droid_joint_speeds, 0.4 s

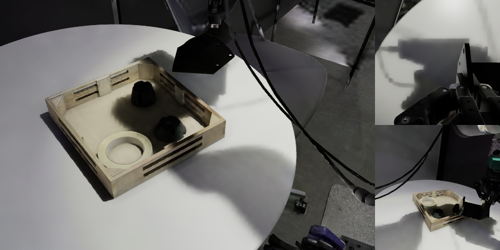R joints -48 20 15 -93 -5 113 -49, 537 -386 159, 0 0 -100, -29 96 0, 7. Camera 250 410 650, 30 -67 -68, -91 -41 0

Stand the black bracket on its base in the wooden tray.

[0.43, 0.10, -0.02, 0.13, -0.03, -0.03, 1.19, 1.00]
